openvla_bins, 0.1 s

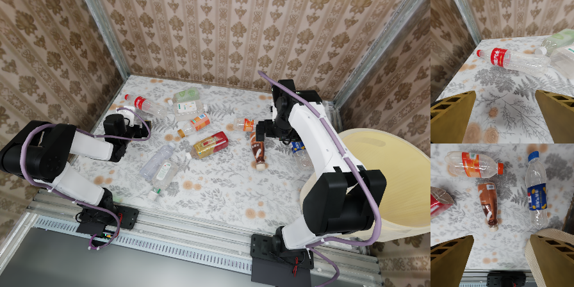R 213 -18 698, 9 33 94, 99 2 -10, 90. L -351 -96 864, -2 -53 85, 99 7 7, 94. Camera 751, 0 -54 -84

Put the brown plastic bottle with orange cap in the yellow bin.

126 129 132 127 126 128 246 128 128 128 128 128 128 255
